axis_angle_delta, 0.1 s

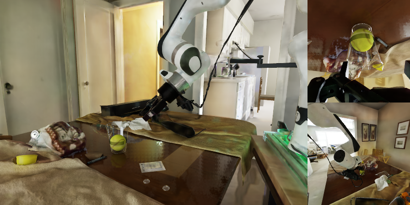R 583 5 138, 66 34 -67, -45 90 1, 89. Camera 320 717 321, 29 -94 -16, -96 -29 -1

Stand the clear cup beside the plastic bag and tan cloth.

position: 0.4 -0.3 0.0; rotation: -0.22 -0.96 -0.15 0.7
